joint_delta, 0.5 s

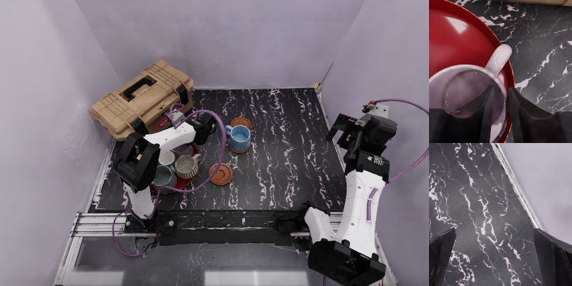R joints -27 50 53 -31 -1 0, 256 -435 252, 79 -39 -47, -45 -89 0, 91. L joints -35 107 73 -45 -54 -82, 365 187 87, 55 60 -58, 77 -63 8, 16. Camera -125 23 852, 51 2 -86, 0 -100 -3

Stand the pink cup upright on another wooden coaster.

R502499504495505502501 L497498501510497497484
